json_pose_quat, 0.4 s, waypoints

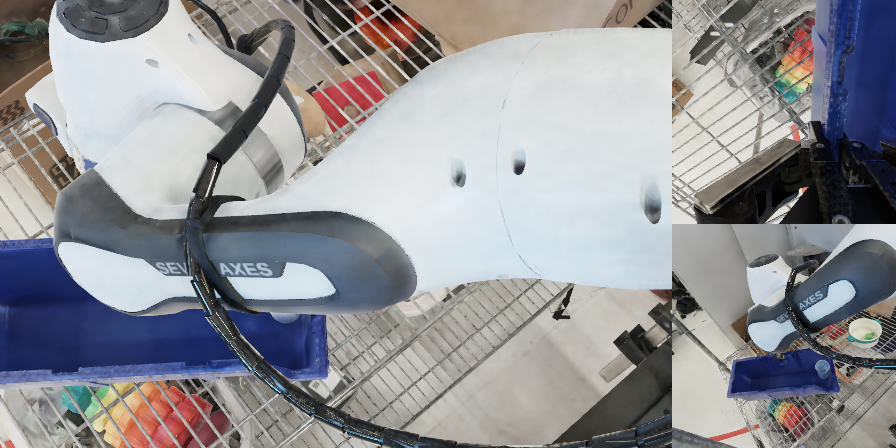R 720 286 143, 8 14 -99, -84 55 1, 9. Camera 340 332 864, 35 -26 -90, -60 -80 0
{"arm": {"position": [0.720, 0.286, 0.143], "rotation": [0.068, -0.474, 0.877, 0.042], "gripper": 0.009}}

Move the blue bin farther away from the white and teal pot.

{"arm": {"position": [0.708, 0.341, 0.140], "rotation": [0.062, -0.535, 0.842, 0.040], "gripper": 0.000}}
